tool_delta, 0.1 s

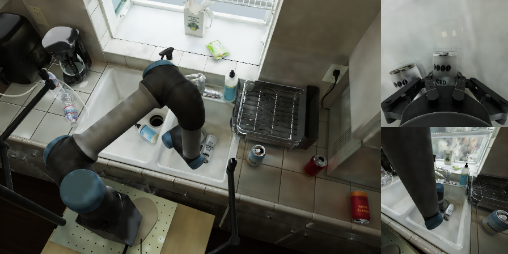R -4 1385 668, -1 100 -2, -83 0 56, 53. Camera 1210, 0 86 50, 100 0 0

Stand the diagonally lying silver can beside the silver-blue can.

R502500491500500500499
